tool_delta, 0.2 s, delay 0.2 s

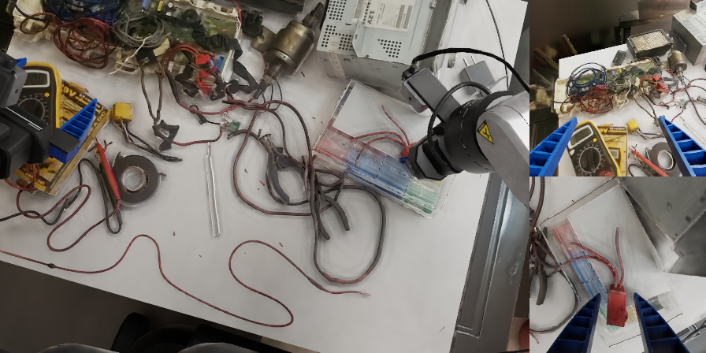R 222 938 185, -22 97 10, 80 13 58, 42. L -267 807 243, 40 61 69, 86 1 -50, 102. Camera 1000, 0 99 16, 100 0 0

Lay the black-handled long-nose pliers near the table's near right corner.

R502458475495500503501
